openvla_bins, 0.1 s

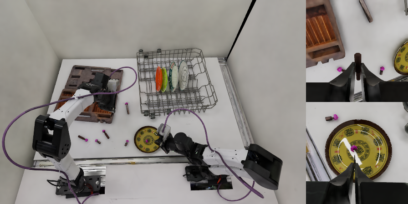R 17 201 957, -80 -18 57, 50 -73 47, 2. L -211 41 989, 25 23 94, 95 13 -29, 11. Camera 984, 2 -53 -85

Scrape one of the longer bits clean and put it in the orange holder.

128 128 128 128 128 128 0 107 118 133 133 120 126 0
